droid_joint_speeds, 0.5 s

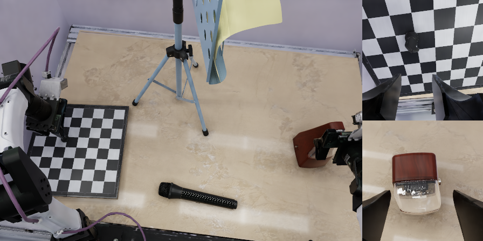R joints -21 64 38 -7 -25 -15, 327 -364 151, 86 11 -50, 13 -99 0, 86. L joints 27 99 80 -65 6 29, 275 441 116, 15 -4 -99, -4 -100 4, 41. Camera 0 32 918, 40 4 -91, 11 -99 0

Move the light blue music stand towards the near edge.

[-0.16, -0.33, 0.13, -0.53, -0.19, -0.15, 0.00, 0.00, 0.00, -0.05, 0.07, -0.10, -0.54, 0.54]
